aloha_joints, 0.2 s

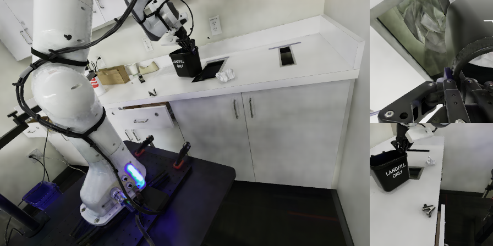R joints -14 35 30 -94 -45 144 57, 766 121 151, 42 -10 -90, 30 95 3, 8. Camera -161 -500 374, 62 59 -51, 52 -80 -30
[-0.252, 0.608, 0.519, -1.648, -0.792, 2.511, 1.003, 0.09]

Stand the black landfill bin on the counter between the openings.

[-0.260, 0.592, 0.528, -1.654, -0.778, 2.502, 0.991, 0.00]
